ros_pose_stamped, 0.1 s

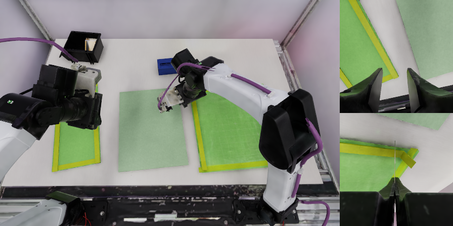R 407 -95 77, 28 7 -96, 85 45 28, 1. L 258 237 170, 50 -12 -86, -25 -97 0, 35. Camera 3 8 709, 45 -1 -89, -1 -100 1
right_pose: {position: {x: 0.4065, y: -0.0945, z: 0.0766}, orientation: {x: 0.514, y: 0.846, z: 0.102, w: 0.101}}
right_gripper: {position: 0.0005}
left_pose: {position: {x: 0.2579, y: 0.2370, z: 0.1696}, orientation: {x: 0.957, y: -0.121, z: 0.264, w: 0.032}}
left_gripper: {position: 0.0352}

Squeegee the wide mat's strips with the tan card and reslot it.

right_pose: {position: {x: 0.4196, y: -0.0953, z: 0.0677}, orientation: {x: 0.509, y: 0.853, z: 0.085, w: 0.080}}
right_gripper: {position: 0.0000}
left_pose: {position: {x: 0.2578, y: 0.2370, z: 0.1697}, orientation: {x: 0.957, y: -0.121, z: 0.263, w: 0.032}}
left_gripper: {position: 0.0361}
